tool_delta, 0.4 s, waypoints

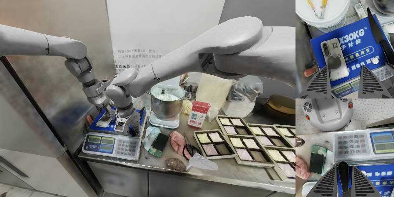R -83 544 435, 6 98 21, -97 1 23, 43. L -247 498 525, 9 99 15, 86 0 -51, 95. Base. Camera 685, 0 58 81, 100 0 0

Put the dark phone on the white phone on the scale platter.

R504492478500501499501 L500500500500500500501 B500500500
